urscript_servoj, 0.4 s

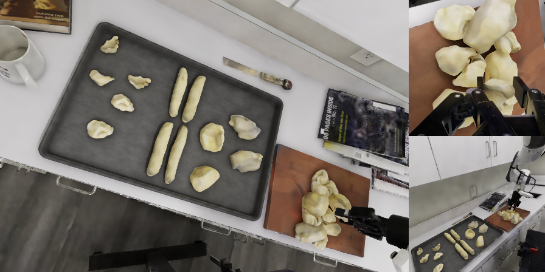R joints -45 27 -16 -117 37 123 -48, 339 -414 100, 24 38 -89, 57 69 45, 41. Camera 449 200 724, 19 -32 -93, -7 -95 32
servoj([-0.7789, 0.4650, -0.2737, -2.0418, 0.6497, 2.1497, -0.8451])
rq_move(136)

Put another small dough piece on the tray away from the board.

servoj([-0.7878, 0.4140, -0.3049, -2.0111, 0.5877, 2.0553, -0.7959])
rq_move(254)
